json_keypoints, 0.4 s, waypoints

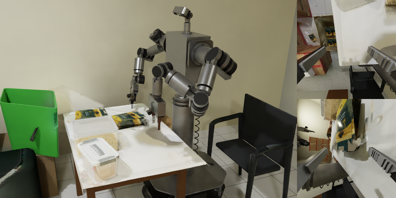R 280 -311 88, 27 86 -43, 14 -48 -86, 78. L 383 432 251, 2 -1 -100, -4 -100 1, 78. Camera 905 1739 908, -32 -88 -34, -94 34 0
{"right": {"points": [247.9, -413.8, 140.3, 273.3, -287.1, 130.3, 287.5, -334.3, 45.9]}, "left": {"points": [381.2, 433.5, 371.5, 381.4, 383.6, 251.9, 385.3, 481.3, 251.1]}}

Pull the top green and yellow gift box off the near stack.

{"right": {"points": [246.7, -393.0, 103.3, 262.7, -264.7, 110.7, 274.4, -297.9, 19.8]}, "left": {"points": [381.1, 433.4, 371.2, 381.2, 383.6, 251.6, 385.1, 481.1, 250.9]}}
